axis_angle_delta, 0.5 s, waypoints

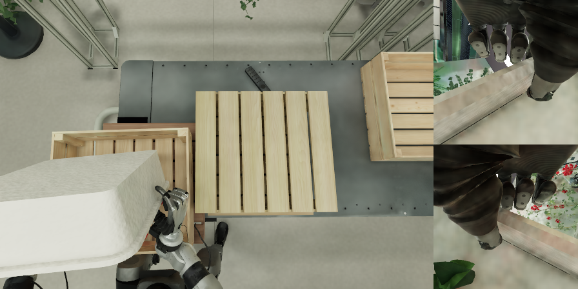R 292 -49 469, 71 62 32, 36 -72 59, 28, tips -10 72 139, -8 116 143, -14 81 89, -26 80 83, -44 85 83. L 263 262 483, 70 -56 44, 20 75 63, 28, tips -2 76 138, -2 118 140, 6 83 88, 19 85 82, 36 92 81. Camera 306 -191 1027, 17 -1 -99, -2 -100 1

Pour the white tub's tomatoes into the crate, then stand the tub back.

right position: -1.1 0.1 1.0; rotation: -0.12 -0.98 0.16 4.0; gripper: 0.0; thumb: 0.0 -0.1 0.0; index: 0.0 0.0 0.0
left position: -1.4 0.4 0.7; rotation: 0.57 -0.80 0.20 3.5; gripper: 0.0; thumb: 0.0 0.0 0.0; index: 0.0 0.0 0.0
